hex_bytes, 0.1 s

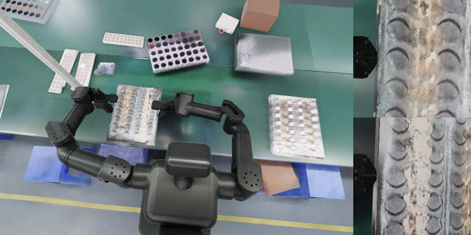R -104 1149 387, -44 90 3, 6 0 100, 0. L -450 1144 422, 3 100 0, -6 0 -100, 0. Camera 1177, 1 95 31, 100 -1 0

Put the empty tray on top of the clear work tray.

7E17FB7E8800800800FFF7D88007EF800800800FFF
